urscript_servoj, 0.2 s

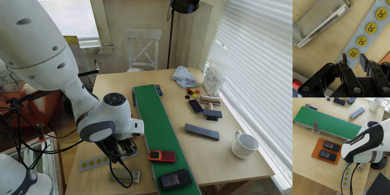R joints -4 16 0 -157 -2 172 -17, 384 -25 34, 0 0 -100, -27 96 0, 33. Camera 303 -359 679, 38 63 -68, 85 -53 -2
servoj([-0.0733, 0.2707, -0.0049, -2.7346, -0.0330, 2.9991, -0.2990])
rq_move(160)

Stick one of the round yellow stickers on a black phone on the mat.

servoj([-0.0363, 0.3083, -0.0320, -2.7326, -0.0371, 3.0386, -0.2473])
rq_move(158)
